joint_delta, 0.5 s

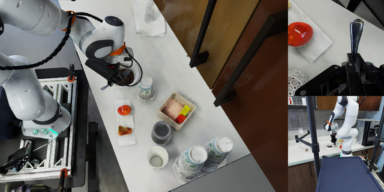R joints 24 -13 5 -161 -5 135 -16, 276 134 106, -17 -19 -97, -76 66 0, 9. Camera 396 -418 1049, 3 45 -89, 100 -7 0

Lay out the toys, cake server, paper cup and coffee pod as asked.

R537484541553562473616491
